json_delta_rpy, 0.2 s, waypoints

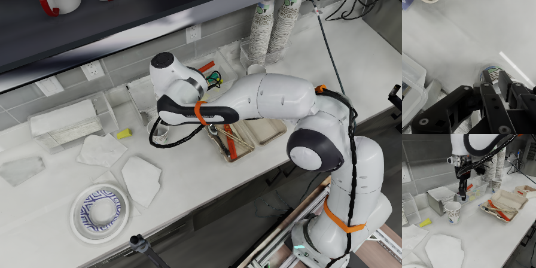R 659 140 154, -2 0 -100, -47 88 1, 16. Camera 173 421 1119, 34 -30 -89, -65 -76 1

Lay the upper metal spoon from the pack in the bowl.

{"arm": {"position": {"x": -47.0, "y": -36.8, "z": -2.7}, "rotation": {"roll": -0.2, "pitch": -1.2, "yaw": -9.8}}}
